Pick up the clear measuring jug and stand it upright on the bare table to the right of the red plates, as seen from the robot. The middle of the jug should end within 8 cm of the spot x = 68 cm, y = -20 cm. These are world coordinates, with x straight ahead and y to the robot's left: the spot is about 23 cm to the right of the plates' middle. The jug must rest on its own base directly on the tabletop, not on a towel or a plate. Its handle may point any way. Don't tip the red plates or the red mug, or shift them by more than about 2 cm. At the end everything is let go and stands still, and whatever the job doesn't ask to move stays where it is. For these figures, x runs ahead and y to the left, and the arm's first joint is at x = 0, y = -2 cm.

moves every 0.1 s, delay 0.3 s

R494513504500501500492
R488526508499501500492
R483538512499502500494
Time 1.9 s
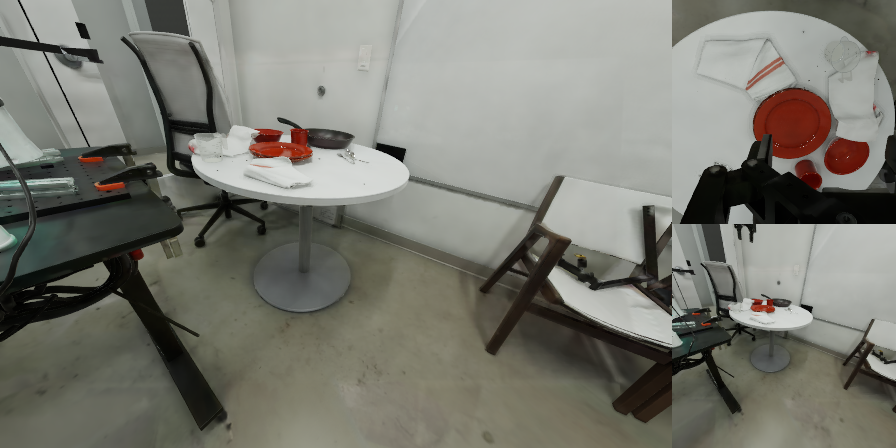C531 R431443426492598516411486544087e344376337

R485533510
R484534511499502500493
R484535511500503500493
R482540512500503500494
R485531510
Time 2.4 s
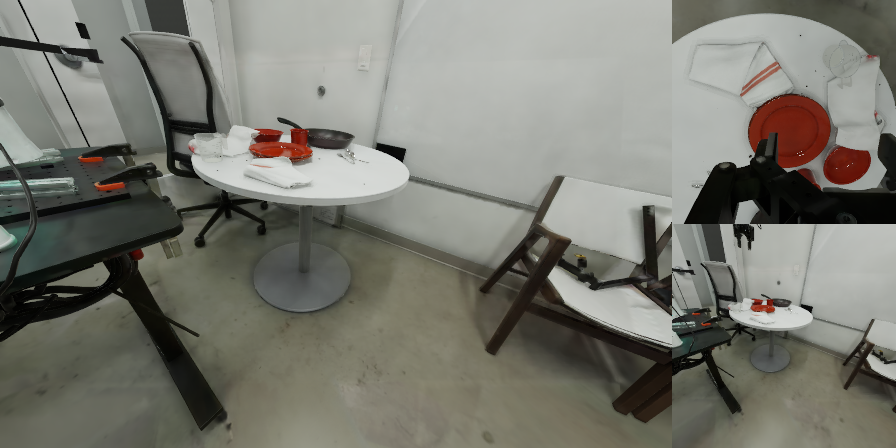C531 R427452429492599514411486544079e344376338

R484533510500503501492
R484535511500503501492
R482540513500504501492
R485531512500503501500
R484533512500503501492
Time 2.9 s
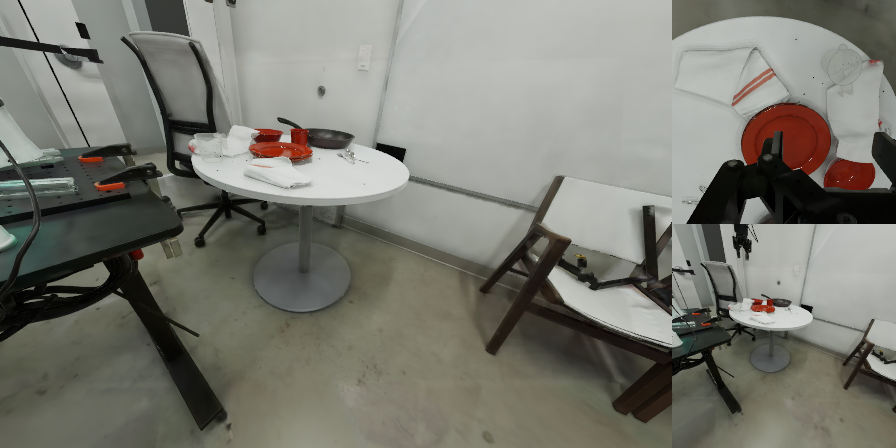C531 R421466432492599512412487546064e344376340

R484535513501503501492
R482540513501504501494
R485532510501503500500
R485533510500503500492
R485535511500504501492
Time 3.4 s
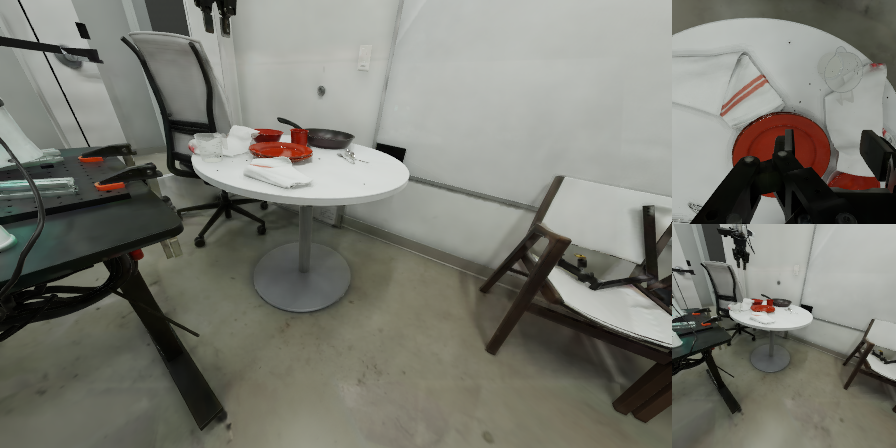C531 R416480436491599511413487548056e346376343

R483540513500504501494
R486532510501503501500
R486534510500503501500
R486536510500504501500
R485541511500504501500
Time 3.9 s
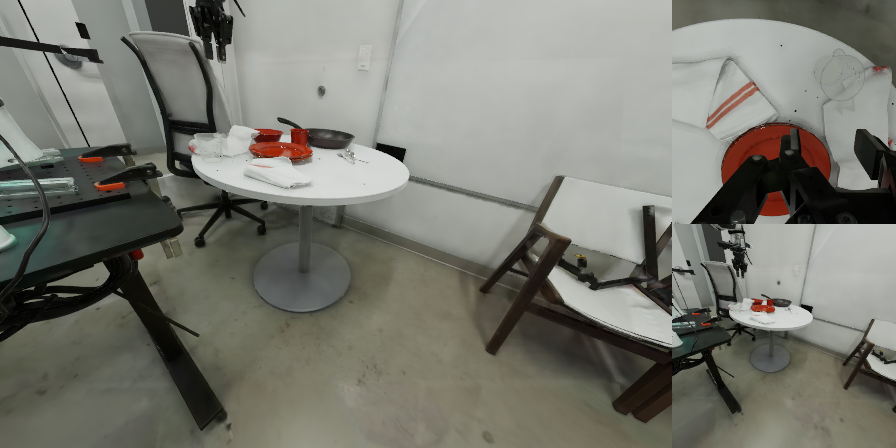C531 R411492438491599509414488549048e349376348

R488533510500503501500
R488535509500503501500
R489538510500504501500
R488540510500504501500
R489534508500503501500
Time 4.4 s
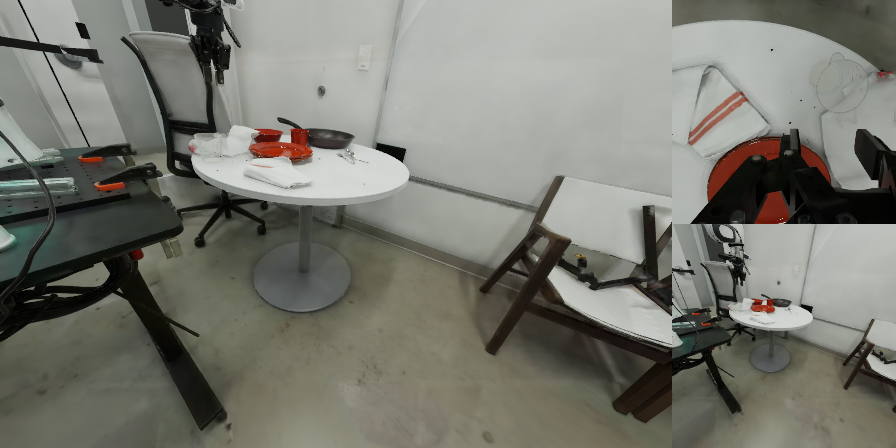C531 R407505441491599508415488551048e353377356

R491531507500503501500
R493526506500503500500
R494523505500503500500
R495520505501503500500
R495517504501503500500
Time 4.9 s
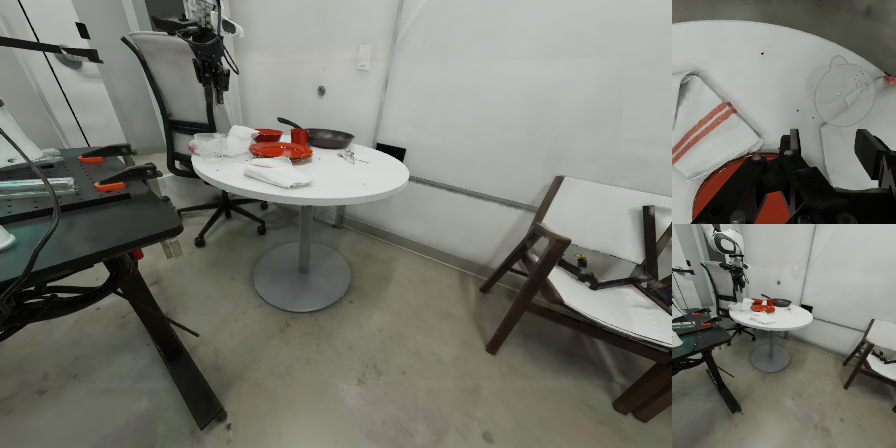C531 R404518443490599506415488552048e358379365

R495514504
R495511503
R495510503
R496509503
R496510503501502501500
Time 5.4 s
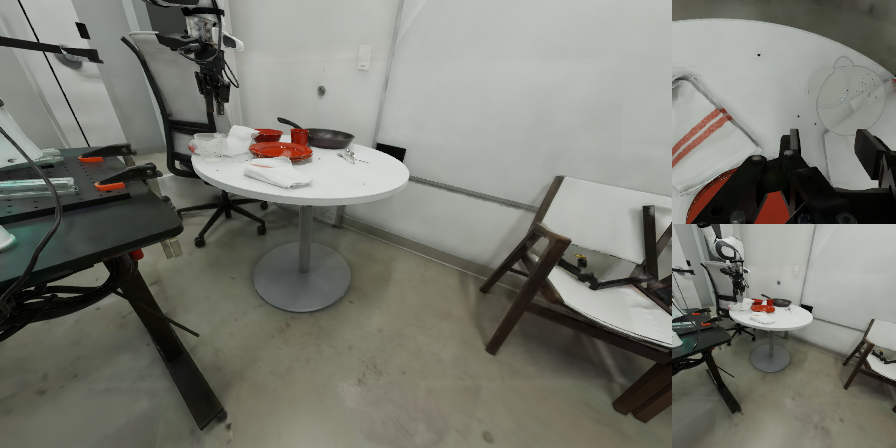C531 R403526444490599506416488553048e361381370

R496507503
R497504503
R498502503
R499500503
R499500503
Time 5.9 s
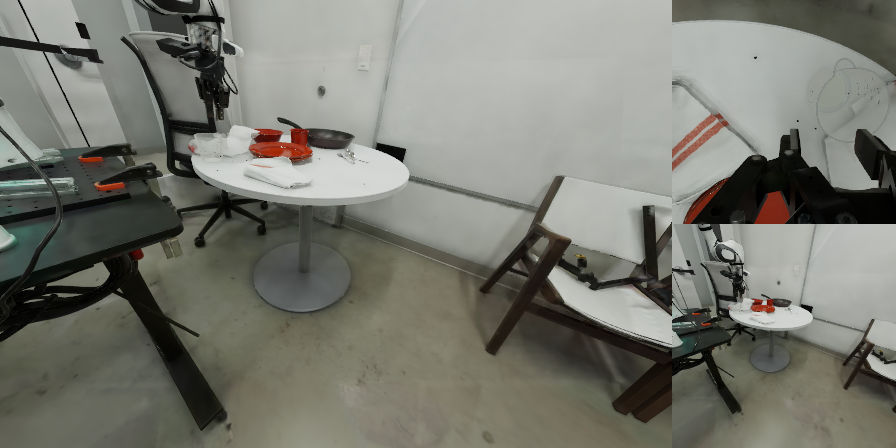C531 R402528444490599506417488554048e362381373

R499500503
hold
hold
hold
hold
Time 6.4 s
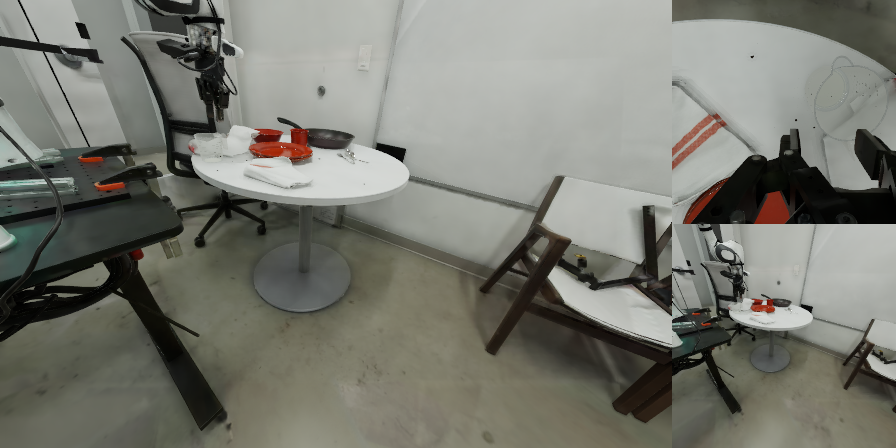C531 R401529445489599507417487555048e362382373

hold
R498514497
R495529495
R495529494
R494538494
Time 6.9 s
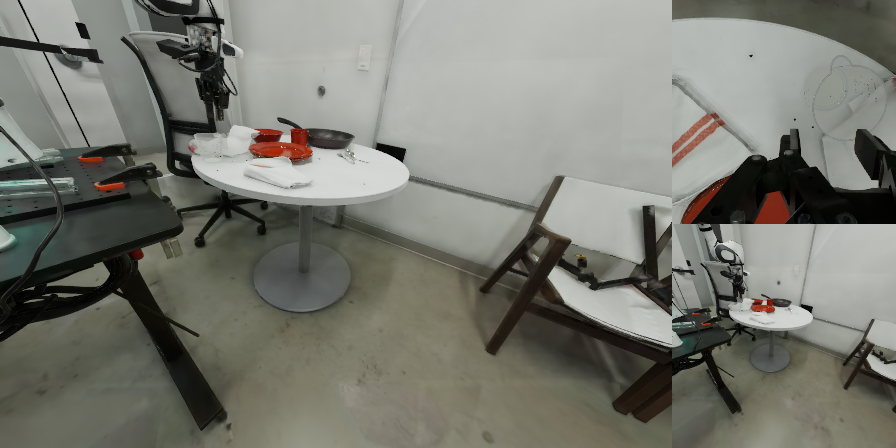C531 R401529445489599507417487555048e362382374

R495541497
R496533498
R497529499
R499524501
R501517503
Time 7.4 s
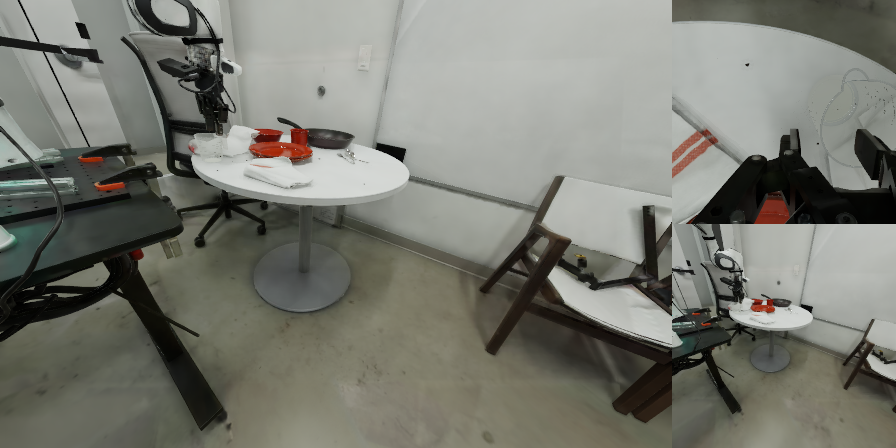C531 R399540444490599507417487555048e366386381

R502513504
R503508504
R503505503
R503502503500501500460
R502500502500501500460
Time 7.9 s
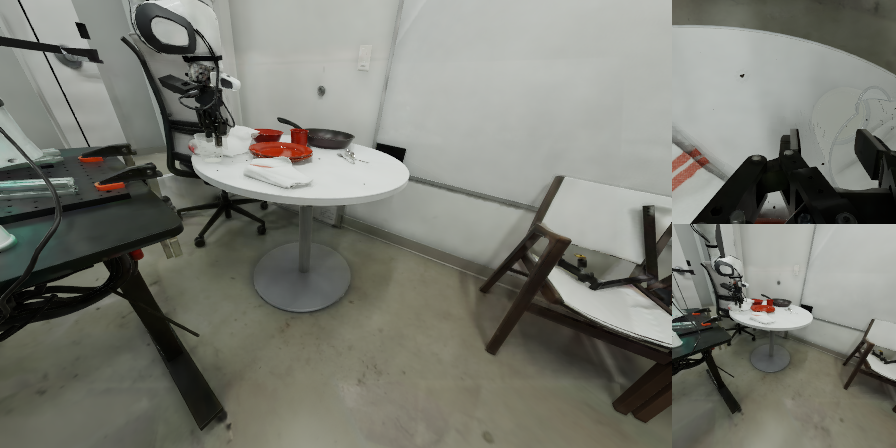C531 R398549443490599507417488554048e369390387

R502500502500501500460
R502499502500501500464
R501500501500501500474
R501500501500501500484
R500500500500501501493
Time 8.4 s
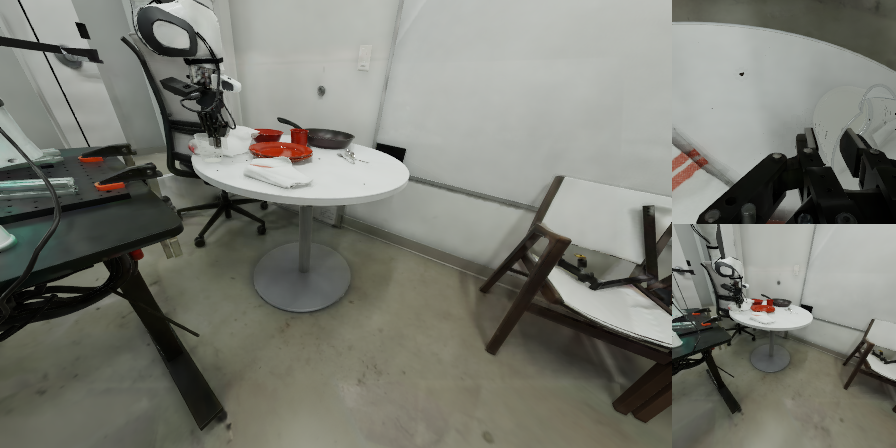C531 R398549444490599507417488554016e370391388

hold
hold
hold
hold
hold
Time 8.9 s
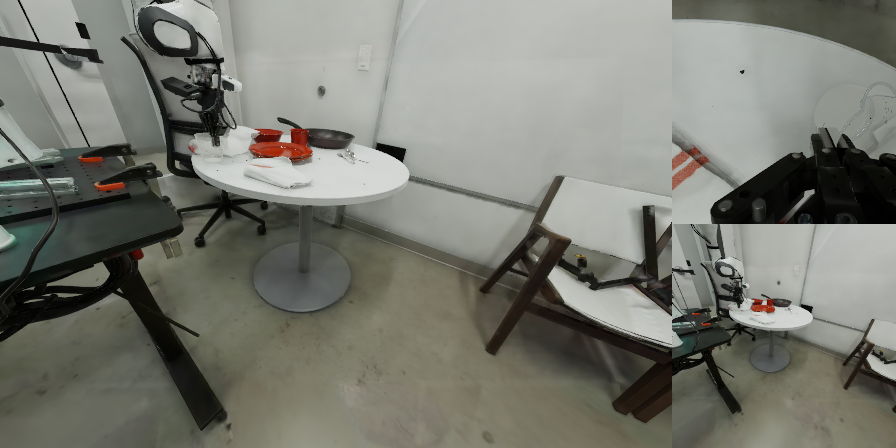C531 R399549444490599507417488555004e370391388

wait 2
R499487500
R499474500
R500450499
R500429498
R500438496
R498455493
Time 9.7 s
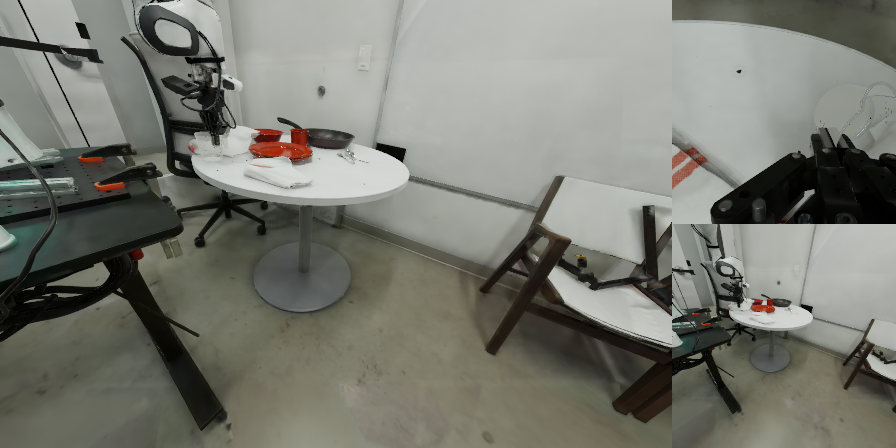C531 R399548445489599507418487556004e369390386

R495477490
R495492488498498498496
R496498489498498498496
R498498491
R499496494
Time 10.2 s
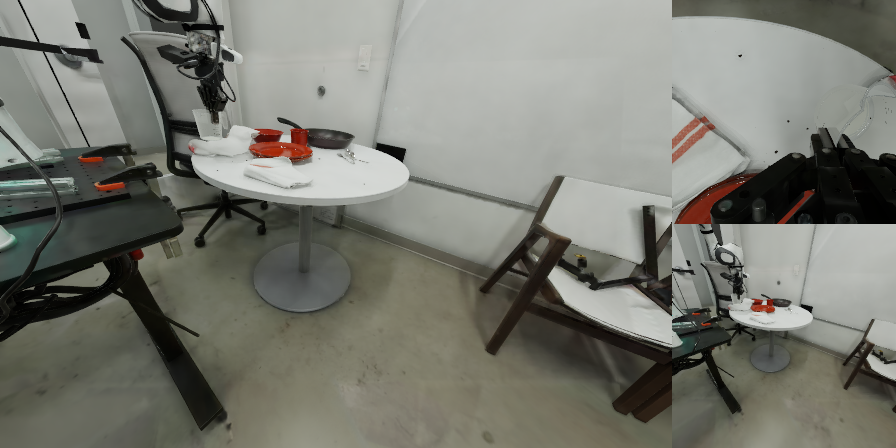C531 R399532447488599508418486556004e363383375

R500495496
R500495498
R500496499
hold
hold
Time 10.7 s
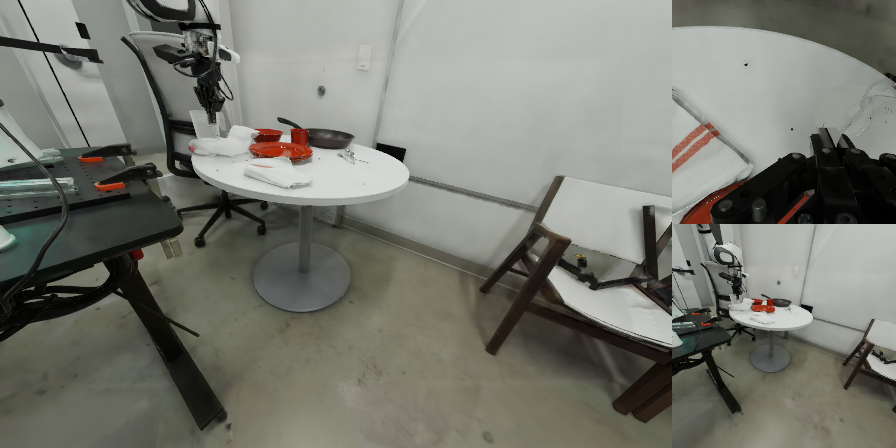C531 R399531444490599506417488555004e362382374

hold
R500502501
R500502501
R500502501
R500502501
R500502501
R500502501
R500502501
R515502501
R530501501
R532501501
R541501501
R545501501
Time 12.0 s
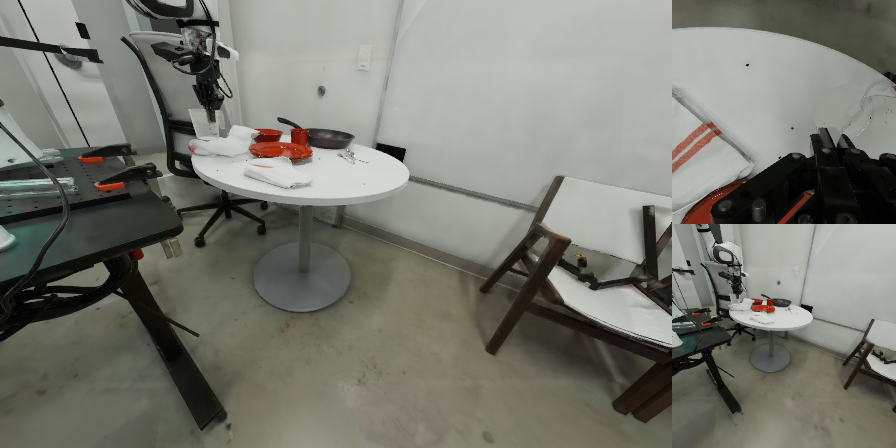C531 R399531444490599507417488555004e362382374

R550501501
R553502501
R554502501499497501496
R553503502499497501496
R553503502500497501496
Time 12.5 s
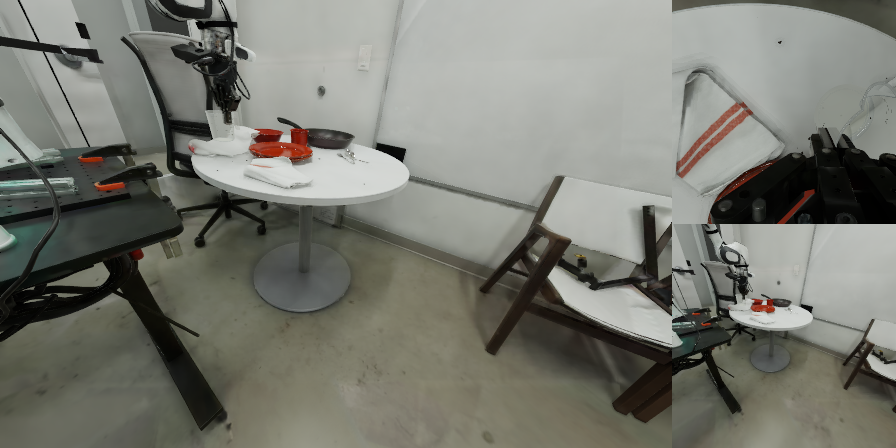C531 R413530443491599507419488557004e366384376

R554503503500497502496
R553503502500497502496
R554503503500497502496
R554504503500497502496
R553504504500497501496
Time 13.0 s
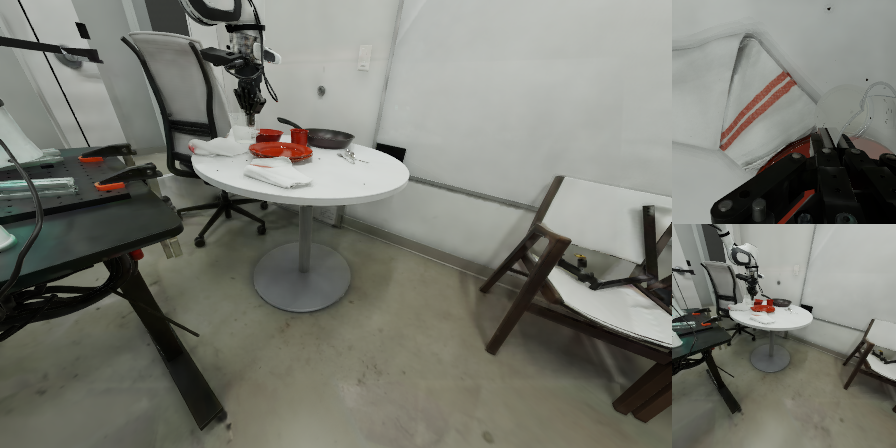C531 R432530443491599507419489557004e373387379

R553504504500497501496
R553504504500497502496
R553504503500497502496
R554504503501496502496
R554505503501496501496
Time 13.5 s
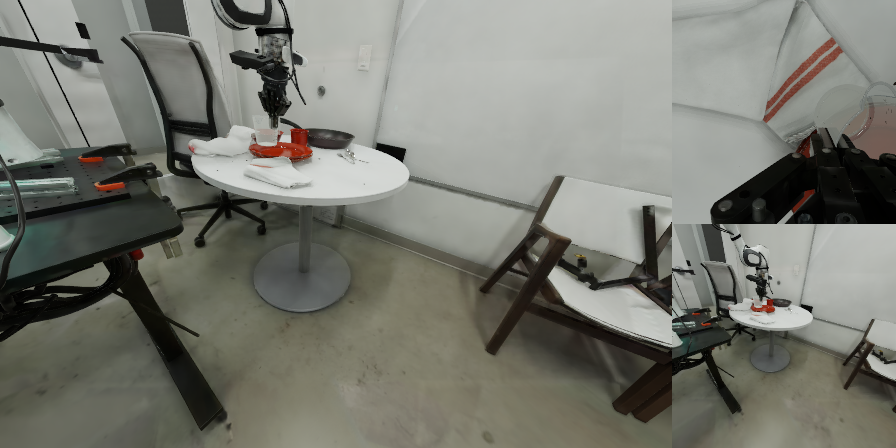C531 R450529443491599506419489557004e381393382

R554505503501497501496
R554505504501497502496
R554505504501497502496
R554506504501497502496
R553512504501497502496
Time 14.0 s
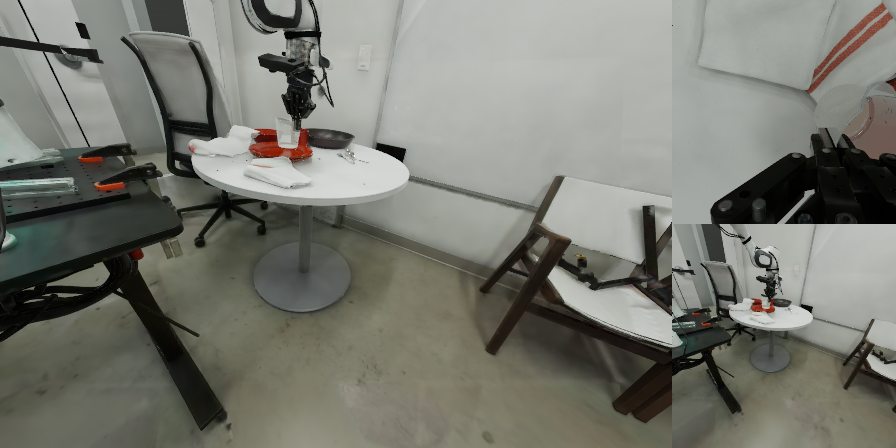C531 R469529442491599506419489557004e389400385

R552518504501496502496
R551522505501496501496
R541531505501496501496
R531535506502497502496
R521536506502497502496
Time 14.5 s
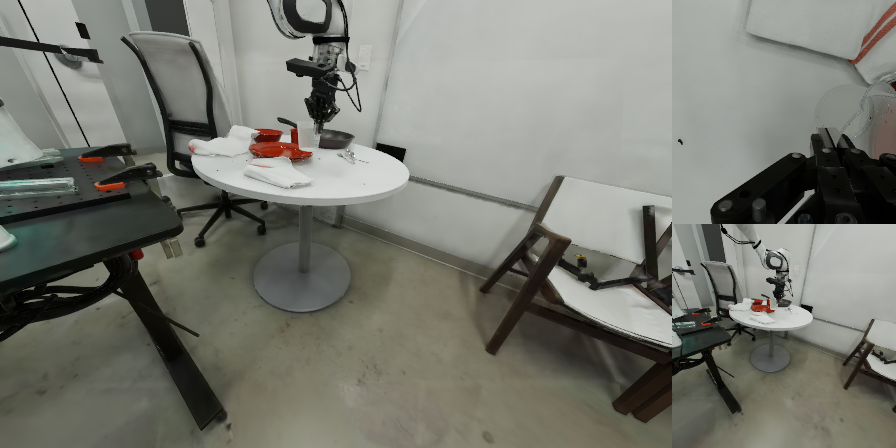C531 R486530442491599506419489557004e398410388

R516532506502497502496
R512526507503497502496
R509517507503497502496
R507514506504497502496
R505512506504497502496
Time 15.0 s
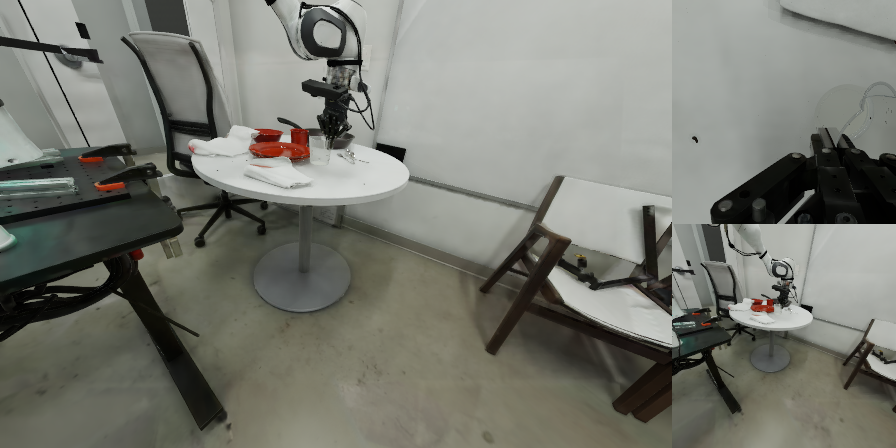C531 R495541441491600504419491557004e405422390

R503512505504498502496
R502513505504498502496
R502514505504498502496
R502514506504498502496
R502512506505498502496
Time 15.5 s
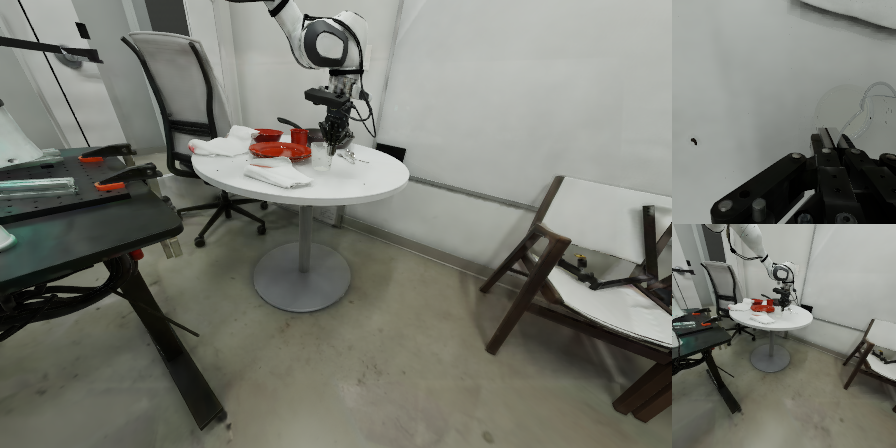C531 R497546442491600503418491557004e407426391

R503509506505498501496
R503506506505498501496
R503505506505498501496
R503504507505498501496
R503505507505498501496
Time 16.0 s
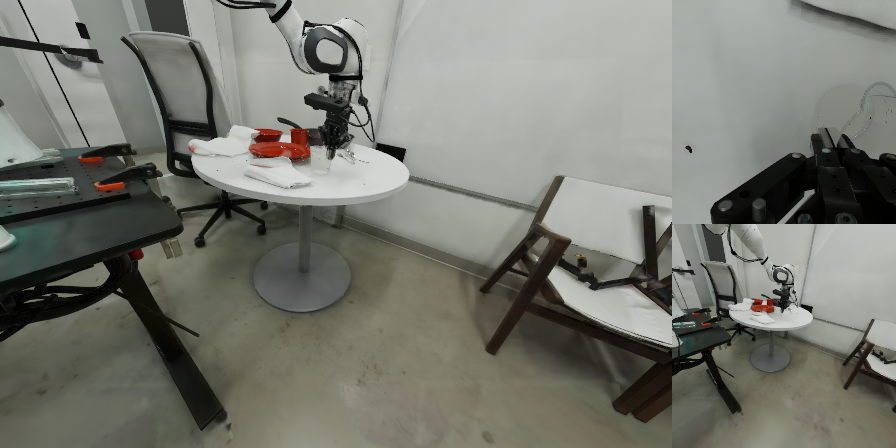C531 R496549441490600503418491557004e408428391

R503504505504499501496
R503504504503499500496
R502503503
R500502502
R499502501
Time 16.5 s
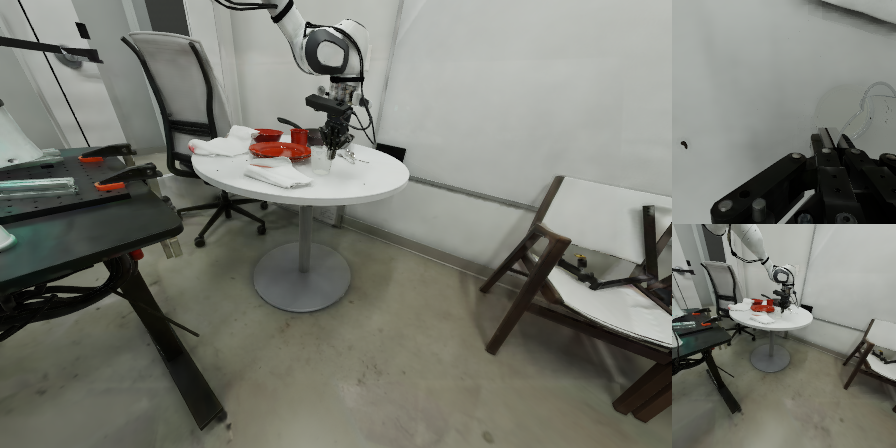C531 R497549443490599506417488555004e409429391

R499502501
R498502500
R498502500
R498502500
R498502500
R498502500
R498502500
R498502500
R498502499500500500518
R498502499500500501518
R498502499499500501517
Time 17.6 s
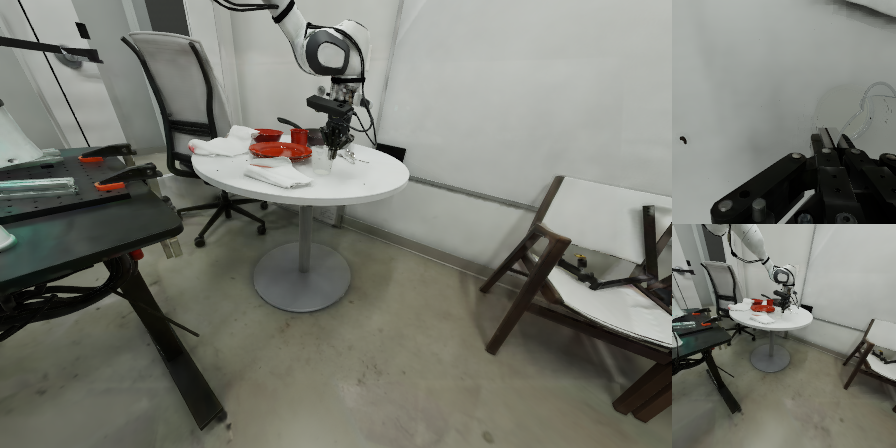C531 R498549443490599507417488555004e409430390

R501498499500500500507
R503492499
R504490499
R503491498
R502492498
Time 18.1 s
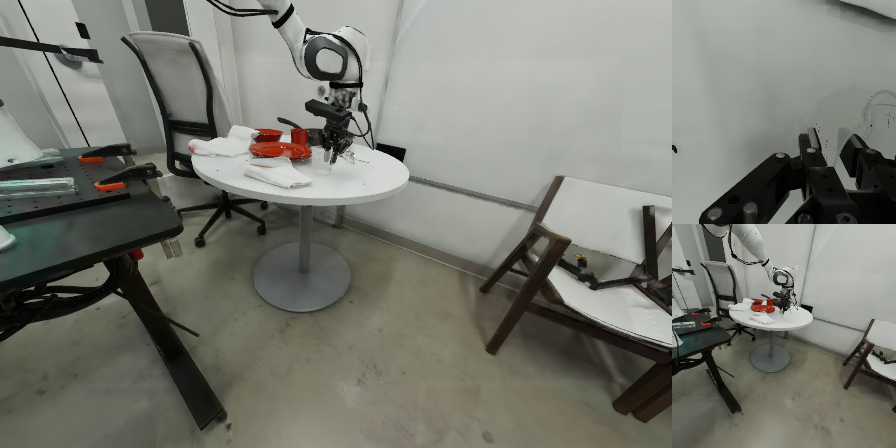C531 R497552443490599507417488555021e409431391

R500494497
R499497497
R497499497
R497493497499500502540
R498485497499500501540
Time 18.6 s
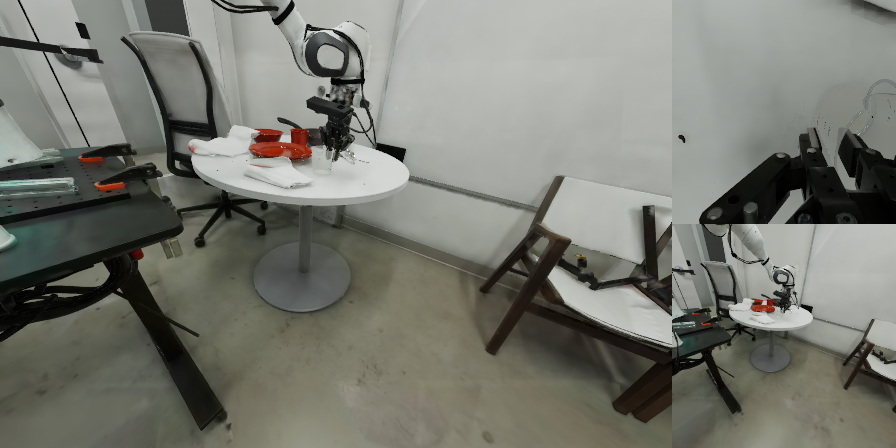C531 R498550444491599507417488555021e409430391

R501466497499500501540
R503451496499500500540
R504441496499500500540
R504437495499500500536
R502457495499500500526
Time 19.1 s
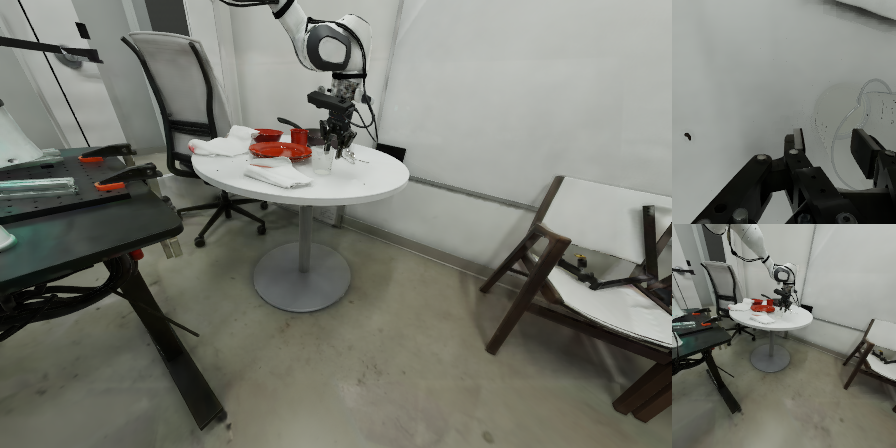C531 R498545443490599507417487555047e408427390

R500478495498500500517
R499496496498500500508
R499506496
R499507496
R500506497
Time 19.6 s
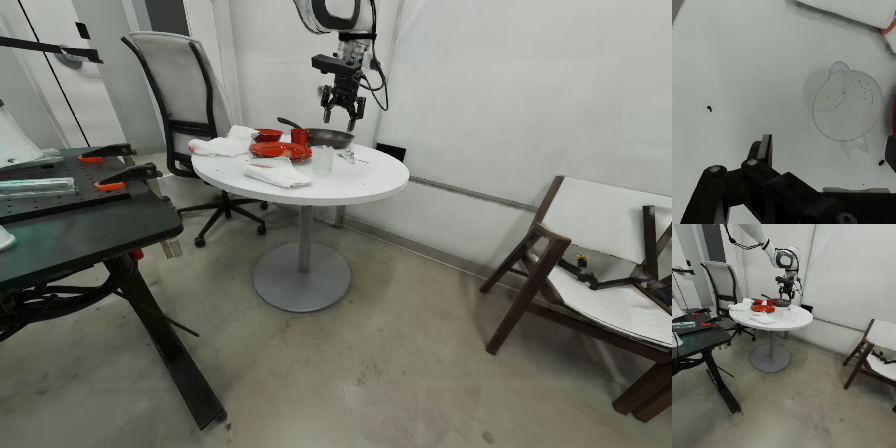C531 R500526443489599509418486555088e406419387

R501505498
R502503499
R502502500
R502501501
R502500502
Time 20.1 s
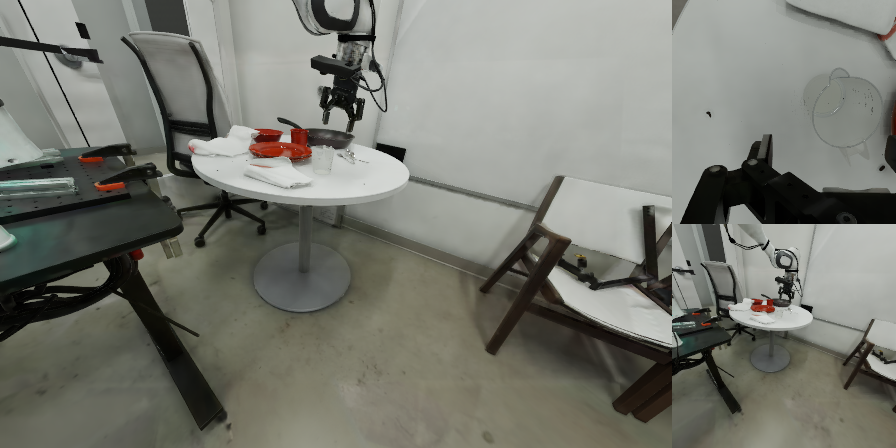C531 R499527441488599508417486555087e406419387

R502500502
R502500503
R502500503
R502500502
R502500501
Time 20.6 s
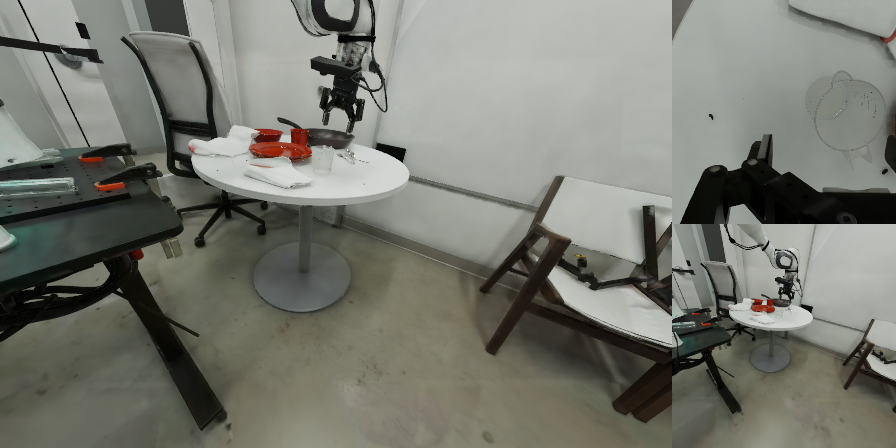C531 R499527441489599507417487555087e406419387

hold
hold
hold
hold
hold
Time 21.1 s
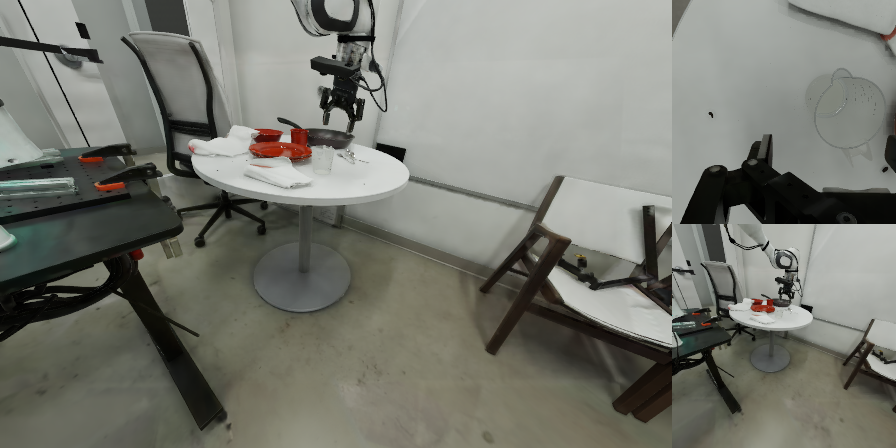C531 R499527442489599507418487555087e406419387

hold
hold
hold
hold
hold
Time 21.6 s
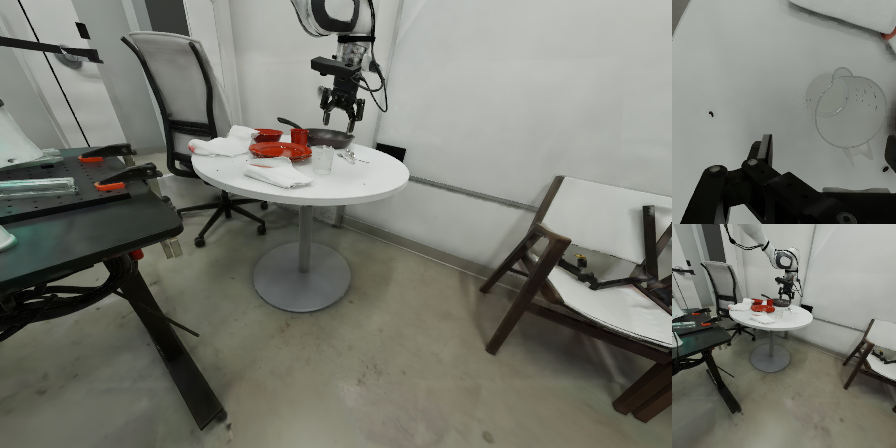C531 R500527442489599507417487555087e406419387

hold
hold
hold
hold
hold
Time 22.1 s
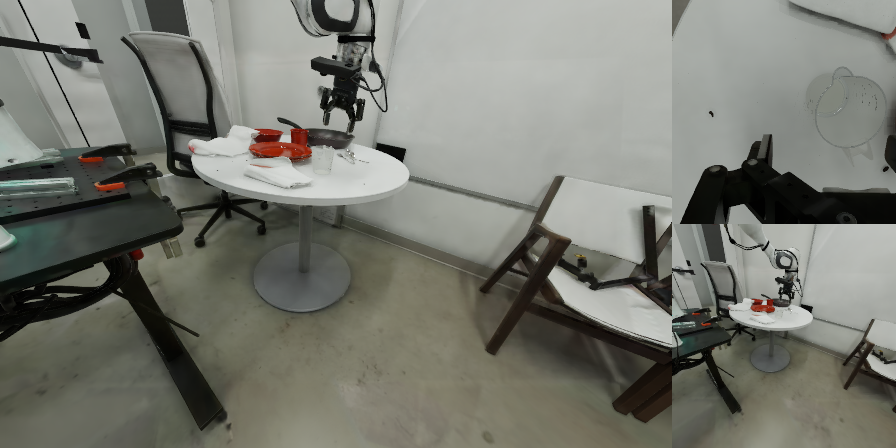C531 R500527442489599507417487555087e406419387

done
